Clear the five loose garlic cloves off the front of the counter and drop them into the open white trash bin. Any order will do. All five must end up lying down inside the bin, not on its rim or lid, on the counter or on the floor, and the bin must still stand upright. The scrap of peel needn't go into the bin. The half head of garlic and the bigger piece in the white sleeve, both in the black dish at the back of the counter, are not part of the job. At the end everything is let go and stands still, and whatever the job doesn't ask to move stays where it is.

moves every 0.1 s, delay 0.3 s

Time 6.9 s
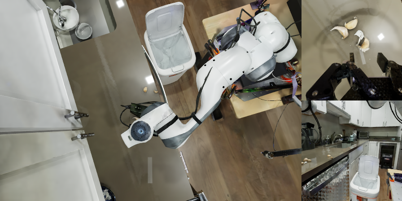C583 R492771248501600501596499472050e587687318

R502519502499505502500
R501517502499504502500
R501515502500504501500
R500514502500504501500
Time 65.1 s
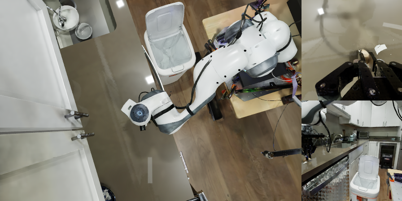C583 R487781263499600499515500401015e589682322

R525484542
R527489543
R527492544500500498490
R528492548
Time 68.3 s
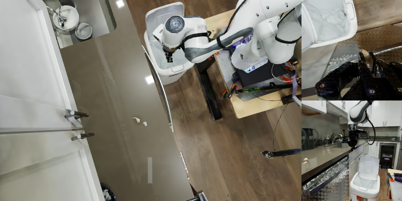C583 R524777349501600501506501400015e628655355

R515520526
R514524526499500501490
R511528525
R511535528500501500490
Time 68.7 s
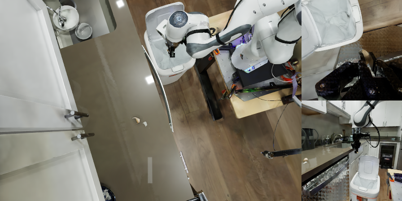C583 R527783356501600501505501400015e629655356

R509529522
R508532520
R506535519
R507540520
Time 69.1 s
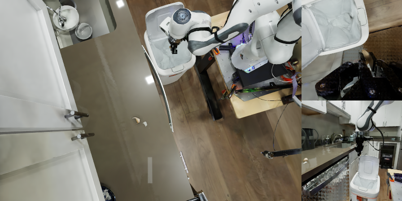C583 R531792364500600501504501400015e626656357

R506533518499501500490
R506535519
R506536519499502500490
R506541521
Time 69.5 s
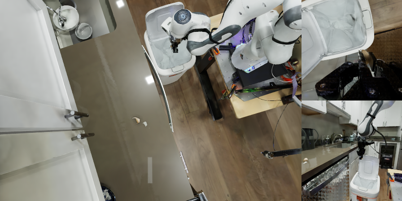C583 R533801368500600501504501400015e620657356

R505533518
R506536519
R505537518
R505540518499501501490
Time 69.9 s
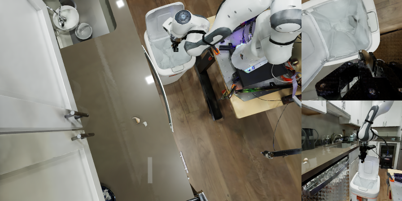C583 R535811373501600501502501400015e611660354

R504534516
R503531514
R500527512
R498523511
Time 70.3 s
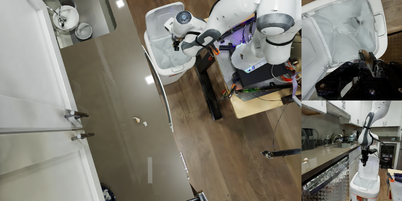C583 R538822378500600501501501400015e602665354

R497520510
R497517509
R496514507
R496512505
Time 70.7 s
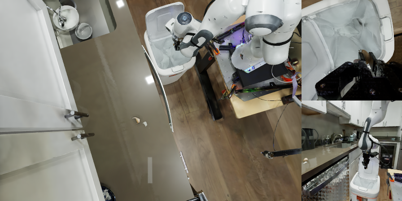C583 R540830382501600502501502400015e595669356

R496511505
R496511504
R497510505
R497508504
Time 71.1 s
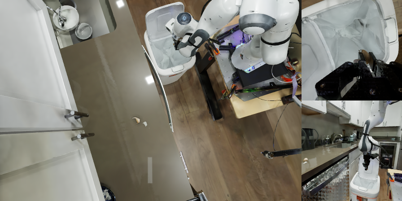C583 R541834383501600502501502400015e591672358

R496505503498500501537
R495503502498500501537
R495501501498500501536
R495501501499501501526
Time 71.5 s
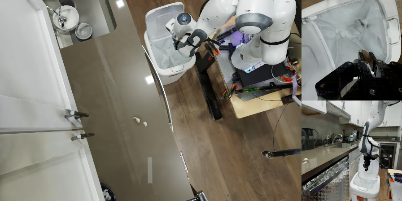C583 R541836384501600502502502400016e590673359

R496501500499501501516
R497501500499501501507
R498501500
hold
